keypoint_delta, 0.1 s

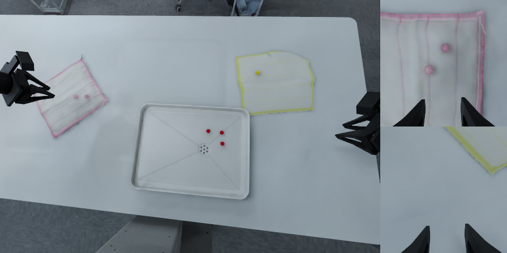R 384 423 64, -23 95 20, 68 1 74, 34. L -492 422 204, 24 96 16, 57 0 -82, 33. Camera 541, -7 98 19, 100 7 0

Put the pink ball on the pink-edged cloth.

done
